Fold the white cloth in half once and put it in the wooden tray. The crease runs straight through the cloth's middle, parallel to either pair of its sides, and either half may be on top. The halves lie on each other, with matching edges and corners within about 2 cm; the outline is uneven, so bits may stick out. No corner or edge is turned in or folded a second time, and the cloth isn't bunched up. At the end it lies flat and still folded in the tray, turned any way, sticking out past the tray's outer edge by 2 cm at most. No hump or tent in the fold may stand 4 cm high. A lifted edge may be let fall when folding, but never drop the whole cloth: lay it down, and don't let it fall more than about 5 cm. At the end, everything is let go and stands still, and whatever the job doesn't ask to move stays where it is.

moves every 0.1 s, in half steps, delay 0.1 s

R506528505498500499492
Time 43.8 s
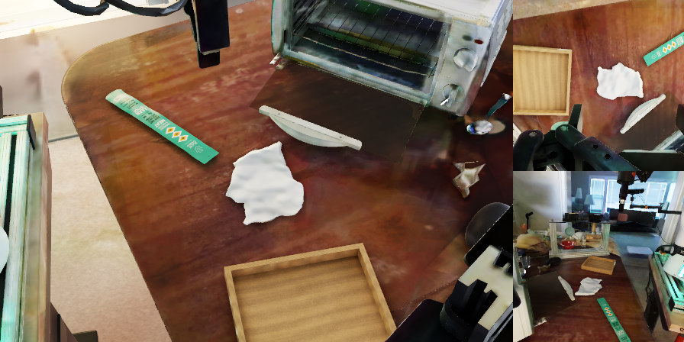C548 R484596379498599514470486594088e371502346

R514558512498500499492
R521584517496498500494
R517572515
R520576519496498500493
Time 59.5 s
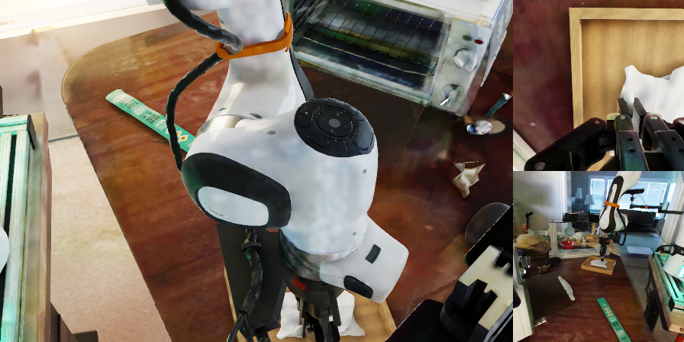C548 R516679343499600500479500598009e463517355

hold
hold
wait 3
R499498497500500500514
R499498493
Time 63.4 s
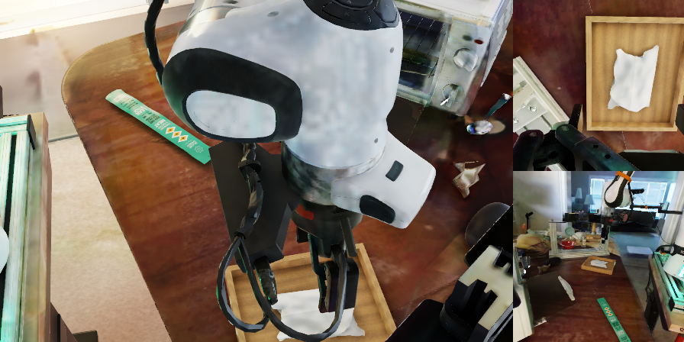C548 R516648342500600500479500598088e436499356

hold
hold
hold
hold
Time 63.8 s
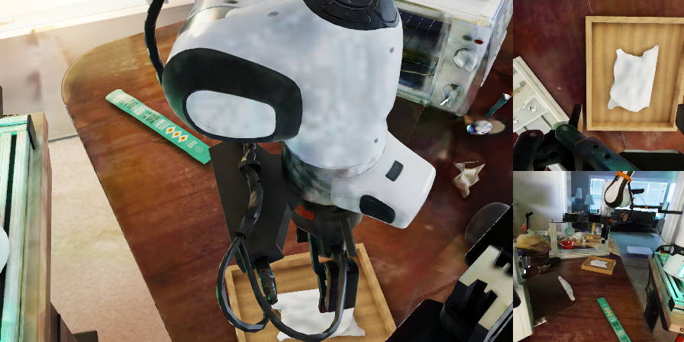C548 R516648342500600500479500598088e436499356

done
